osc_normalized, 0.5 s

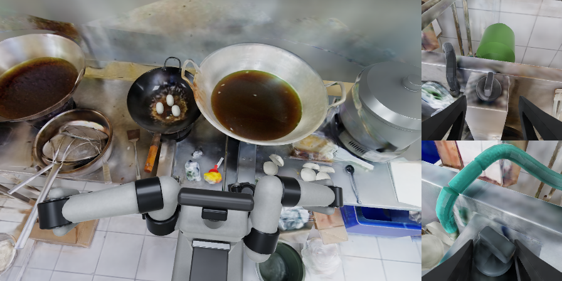R 243 -144 38, 43 -40 -81, -2 90 -45, 40. L 169 270 93, 34 -11 -94, -4 99 -13, 52. Camera -177 2 1185, 51 3 -86, 9 -100 1

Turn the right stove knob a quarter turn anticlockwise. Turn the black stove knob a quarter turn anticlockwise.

[0.000, 0.004, 0.000, -0.236, -0.008, 0.002, 0.20, 0.003, 0.000, -0.008, 0.000, 0.000, 0.000, -0.16]
